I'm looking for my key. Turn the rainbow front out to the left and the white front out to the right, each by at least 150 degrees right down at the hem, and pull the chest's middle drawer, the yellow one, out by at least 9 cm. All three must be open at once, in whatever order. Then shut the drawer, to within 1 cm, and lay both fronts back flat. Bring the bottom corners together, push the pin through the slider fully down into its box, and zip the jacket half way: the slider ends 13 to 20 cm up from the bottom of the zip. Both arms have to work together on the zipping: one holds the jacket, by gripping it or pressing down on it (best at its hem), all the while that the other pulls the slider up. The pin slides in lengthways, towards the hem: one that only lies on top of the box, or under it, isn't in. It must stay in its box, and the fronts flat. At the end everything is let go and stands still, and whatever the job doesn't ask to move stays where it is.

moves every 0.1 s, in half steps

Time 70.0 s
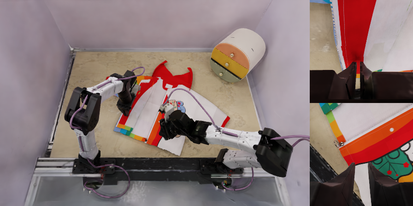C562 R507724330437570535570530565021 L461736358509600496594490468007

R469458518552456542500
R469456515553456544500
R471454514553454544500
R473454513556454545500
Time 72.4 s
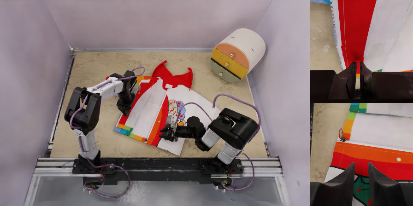C562 R505732331405528515517505598021 L461736358508600496594491468007

R493476507508500509500
R496484505506500506500
R499492503
hold
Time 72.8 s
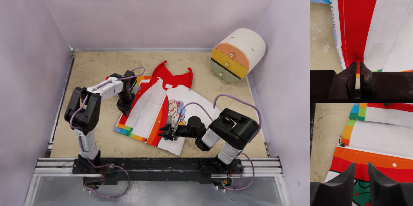C562 R504729331404524515516501599021 L461736358508600496594491468007

hold
R502506499
R502506499
R502506499
R502506499
R502506499
R500506500
R500506500
R500504500
R501506504496502498540
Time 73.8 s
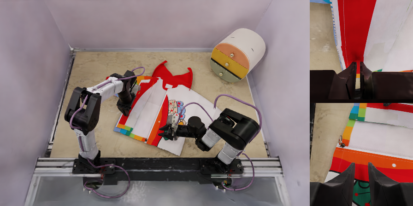C562 R504729331404524516516501599026 L461736358509600496594491468007

R500506512496504498540
R502512511497504495540
R503516508497502492527
R505524504496502491522
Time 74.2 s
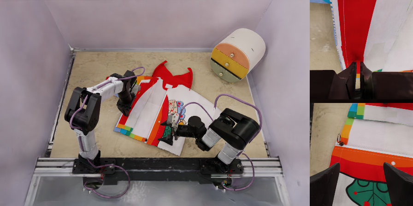C562 R505730332405526516517502599080 L461736357509600496594491468007

R507530503497502488511
R508532504497502485500
R509536503496502483500
R511538502496502483500
